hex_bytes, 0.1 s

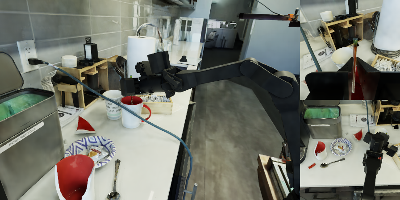R -56 260 692, -64 34 69, 76 11 65, 4. Camera 425, 2 42 91, 100 -6 0

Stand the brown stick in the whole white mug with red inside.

7DA7F8807800800800FDE
